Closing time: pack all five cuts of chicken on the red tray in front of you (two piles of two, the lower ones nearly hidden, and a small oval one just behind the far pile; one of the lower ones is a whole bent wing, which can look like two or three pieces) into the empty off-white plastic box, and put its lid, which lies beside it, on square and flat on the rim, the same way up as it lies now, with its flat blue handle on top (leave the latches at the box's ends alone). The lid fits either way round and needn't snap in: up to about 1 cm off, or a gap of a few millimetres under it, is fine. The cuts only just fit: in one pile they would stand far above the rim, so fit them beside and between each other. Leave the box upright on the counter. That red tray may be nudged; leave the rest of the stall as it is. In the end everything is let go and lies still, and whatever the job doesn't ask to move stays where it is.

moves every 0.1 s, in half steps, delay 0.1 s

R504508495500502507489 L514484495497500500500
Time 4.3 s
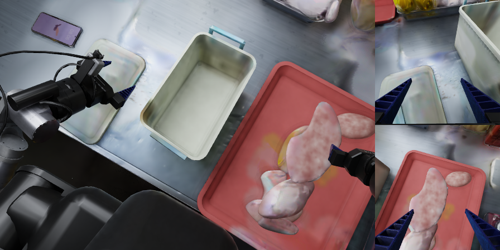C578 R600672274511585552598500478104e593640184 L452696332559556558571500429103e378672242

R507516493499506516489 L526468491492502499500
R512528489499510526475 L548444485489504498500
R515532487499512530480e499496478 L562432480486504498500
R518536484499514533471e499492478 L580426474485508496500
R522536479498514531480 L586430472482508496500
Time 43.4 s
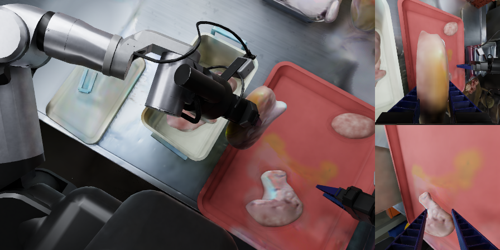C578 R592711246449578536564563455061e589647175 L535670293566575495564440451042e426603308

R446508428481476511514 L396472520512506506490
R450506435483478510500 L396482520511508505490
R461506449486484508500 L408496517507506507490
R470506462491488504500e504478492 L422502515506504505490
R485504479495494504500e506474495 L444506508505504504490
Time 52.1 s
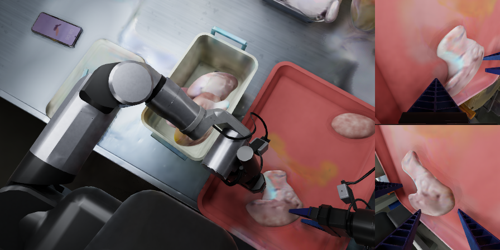C578 R578721231438577515566562458075e590643175 L548723250539588473573453450000e470631299

R489510505 L505526496
R483506510 L510528493
R481504508 L508522494
R481502508 L502512499
R480502510 L498506501
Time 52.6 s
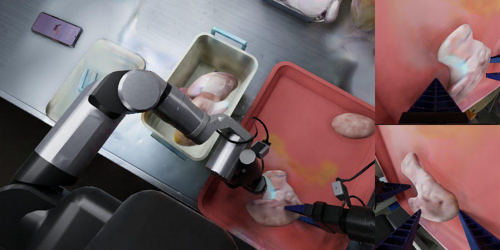C578 R576722233438577515566561457075e590644176 L550728249539588473573453450000e472634297

R478498511 L497504500
R477494512 L497504500
R478484511505498506500
R480474510507498510500
R484476509504500509500 L502500496
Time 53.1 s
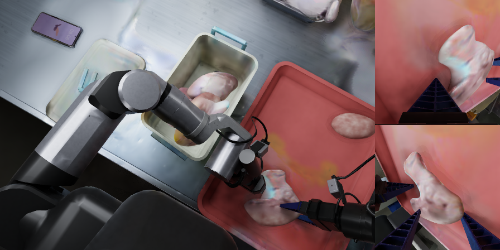C578 R573721234438577515566562458077e590644175 L549728250538589474573453450000e472635297

R484478512505500506500 L502498496
R482476513506500508500 L502498496
R482474513506498508500 L502500496
R481478511506498508500 L504500495
R481480514506500508495 L504498495
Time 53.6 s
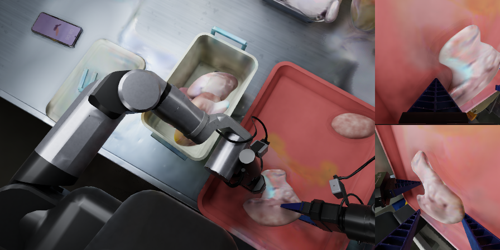C578 R572717235435574517564565459077e590643175 L549728250538589474573454450000e472635297

R479482515506500508495 L504498495
R484490509 L502500496
R483490510504498505500 L502500496
R485488511504498505500
R487490509504500505500
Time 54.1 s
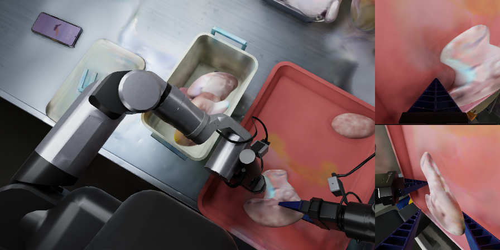C578 R568714237432571518561569461074e590643174 L550728249539588473573453450000e472635297

R489492505
R487494507502500503491
R489496508504500505491
R489496508504500505495
R487496507
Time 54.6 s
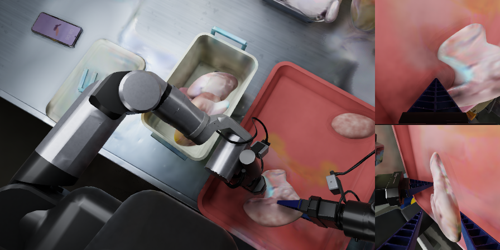C578 R567713239430569520560571462066e590643174 L550728249539588473573453450000e472635297

R487496507501500504500
R487496507502500506500
R489496508504500505500 Le494510502
R487496507504498505500 Le494510502
R487496507
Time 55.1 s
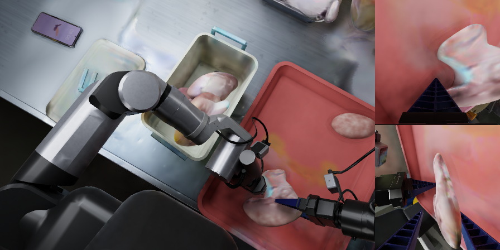C578 R564712240428566521557573464066e590644175 L550728249539588473573453450000e472636297

R494498505
R495498504
R495498504
R496498501
R496498501
R496498501
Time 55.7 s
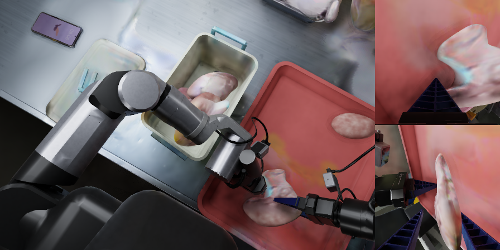C578 R564712240428566521557574464066e590645175 L550728249539588473573453450000e472636297

hold
hold
hold
hold
R499512506500500500475
R501524512500500500475
